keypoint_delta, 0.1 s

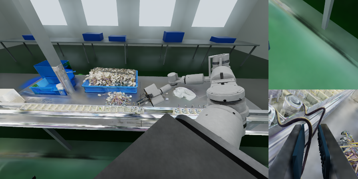R 38 523 500, -89 34 -30, -44 -47 77, 13. L -648 779 69, -49 67 56, 75 0 66, 94. Base. Head -40 38. Camera 668, 1 62 79, 100 -1 0

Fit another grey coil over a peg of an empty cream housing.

R500500500498499504502503497 L500500500500500501500500501 B500500500
